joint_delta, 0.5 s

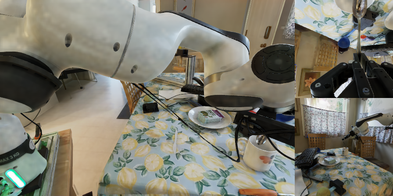R joints -58 60 49 -75 10 158 -65, 825 -316 215, 76 25 -61, -30 95 1, 11. Camera 289 -526 482, 35 83 -43, 91 -41 -6

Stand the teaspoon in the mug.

R514567493533494522458489
